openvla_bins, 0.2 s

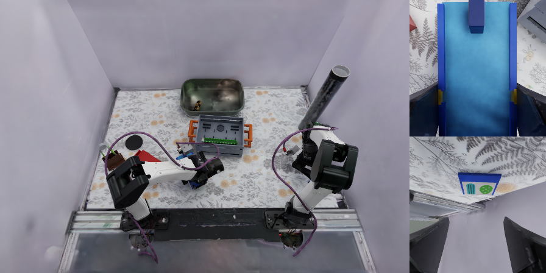R 497 169 962, 29 75 60, 74 -57 36, 75. L -54 154 991, -28 -12 95, 87 -45 20, 82. Camera 975, -1 -54 -84

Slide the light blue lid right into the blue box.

128 129 128 126 129 128 206 128 128 128 128 128 128 164
